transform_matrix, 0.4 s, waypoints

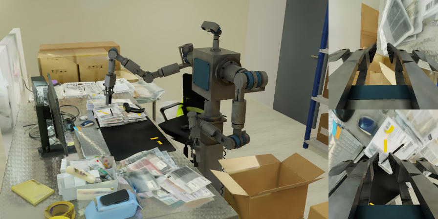R 598 -447 169, 12 -12 -99, -70 -72 0, 26. L 311 422 87, 31 87 -38, 7 -42 -90, 30. Camera 953 1672 886, -33 -88 -34, -94 35 0
right matrix: 0.706 -0.698 0.117 0.598 -0.688 -0.716 -0.117 -0.447 0.166 0.002 -0.986 0.169; gripper: 0.026
left matrix: 0.947 0.071 0.315 0.311 -0.257 -0.422 0.869 0.422 0.194 -0.904 -0.381 0.087; gripper: 0.030

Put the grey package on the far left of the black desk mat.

right matrix: 0.700 -0.704 0.117 0.597 -0.694 -0.710 -0.120 -0.448 0.167 0.003 -0.986 0.165; gripper: 0.027
left matrix: 0.937 0.070 0.341 0.300 -0.294 -0.366 0.883 0.428 0.187 -0.928 -0.322 0.072
